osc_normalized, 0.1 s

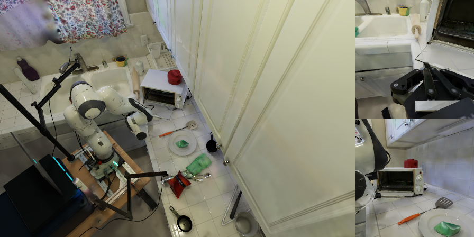R 395 99 50, 49 75 -44, 84 -54 1, 0. Camera -72 -787 1290, 42 42 -81, 70 -71 0

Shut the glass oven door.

[0.048, 0.028, 0.095, 0.030, -0.023, -0.036, 1.00]
